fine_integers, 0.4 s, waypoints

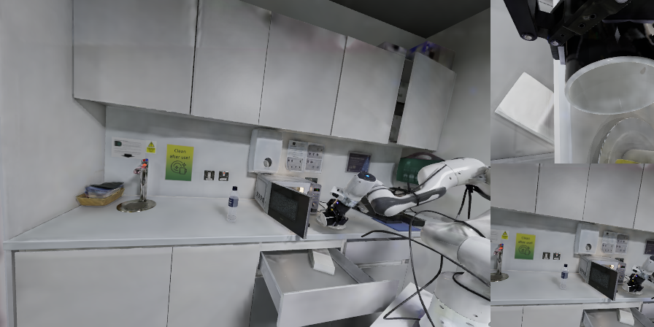R 466 -4 110, 48 -18 -86, 80 -30 51, 80. Camera -28 909 466, 86 -50 -10, -49 -86 11
46601,-450,10956,21875,15227,4186,8039

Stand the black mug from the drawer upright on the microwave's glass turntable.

51463,-2711,13687,17330,17444,3921,4027
